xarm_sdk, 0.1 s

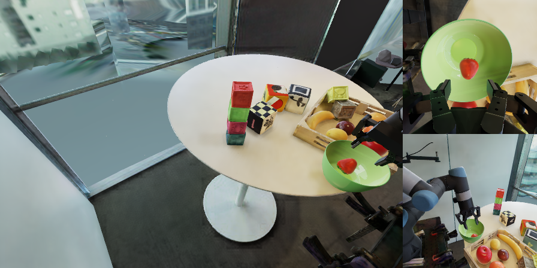R 350 -60 120, 17 -24 -96, 99 7 15, 54. Camera 334 467 507, 57 -39 -72, -57 -82 0
arm.set_servo_cartesian([350.4, -60.1, 120.0, 170.8, 14.6, 91.6])
arm.set_gripper_position(539)

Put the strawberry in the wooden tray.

arm.set_servo_cartesian([348.9, -48.7, 120.6, 169.9, 15.8, 90.8])
arm.set_gripper_position(540)
